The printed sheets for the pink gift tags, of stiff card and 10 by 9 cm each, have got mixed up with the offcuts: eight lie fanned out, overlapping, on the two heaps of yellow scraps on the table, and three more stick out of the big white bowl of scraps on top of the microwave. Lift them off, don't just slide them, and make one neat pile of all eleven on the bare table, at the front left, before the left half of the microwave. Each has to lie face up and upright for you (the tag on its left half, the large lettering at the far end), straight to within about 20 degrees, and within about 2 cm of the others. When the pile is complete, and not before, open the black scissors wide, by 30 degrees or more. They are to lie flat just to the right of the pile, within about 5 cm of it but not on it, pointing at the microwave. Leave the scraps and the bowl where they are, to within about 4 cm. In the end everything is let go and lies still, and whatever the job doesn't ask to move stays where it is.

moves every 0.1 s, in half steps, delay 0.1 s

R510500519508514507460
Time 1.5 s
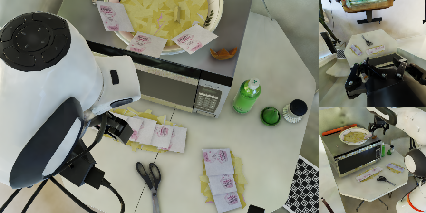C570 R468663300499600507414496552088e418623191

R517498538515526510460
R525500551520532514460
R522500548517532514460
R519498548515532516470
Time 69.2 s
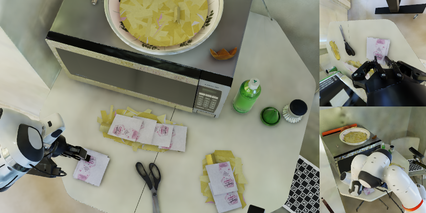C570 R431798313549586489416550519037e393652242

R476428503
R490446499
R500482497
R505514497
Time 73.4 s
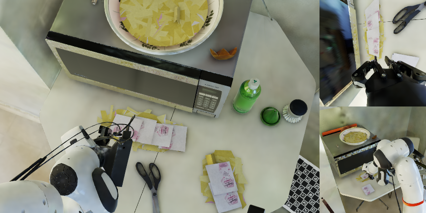C570 R455779322514587548476550417037e420642237

hold
R501518511
R503536521498498496500
R505550531500498494500
R504548532500498494500
R510550532
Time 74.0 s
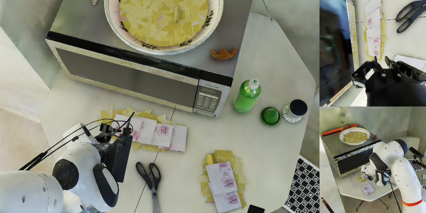C570 R455786326516587547478550416037e418648243

R514556533
R513556534
R510550532e521544531
R508528525e521524515
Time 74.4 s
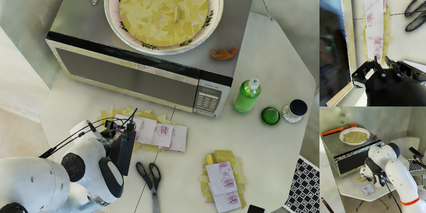C570 R457796332517587547479550416037e418657251

R506518518
R502508507500500500464
R497506500500500500464
R498496499499500502466
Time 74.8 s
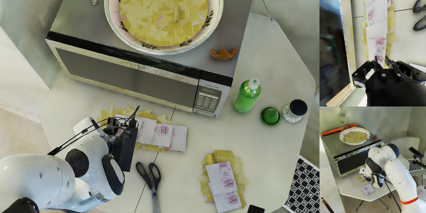C570 R458799335517587547479550416030e420660253

R500490500500500500476
R503474505499500502483
R503466508497502500486
R507458522497502500488
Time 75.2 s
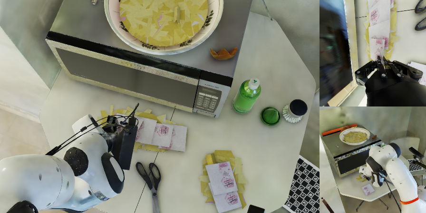C570 R458795337516586548480551416011e422658251

R509458529497500500491
R505454525497500500495
R507440516
R495422488
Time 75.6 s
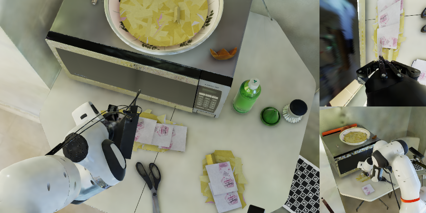C570 R460784343517586548479550416002e428651244

R489418461
R490454460
R496486483
R499512504
